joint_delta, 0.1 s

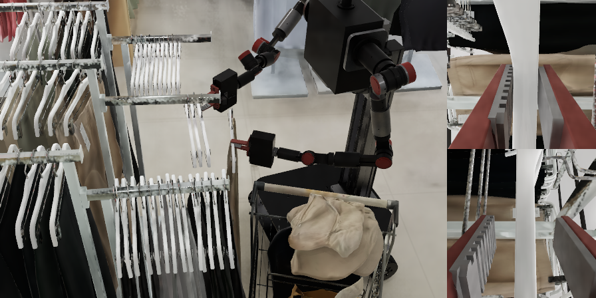R joints 148 -115 -123 -53 -22 28 -54, 663 138 1182, 89 47 0, 0 0 100, 33. L joints -77 -84 120 -96 39 -9 53, 545 150 970, 80 -59 0, 0 0 -100, 13. Torso joints 647. Base. Head 0 32. Camera 1111 1710 2384, -24 -72 -66, -95 32 0

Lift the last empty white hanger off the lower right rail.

R458502487425501536475501 L500500500500500500500487 B500500500 E500500
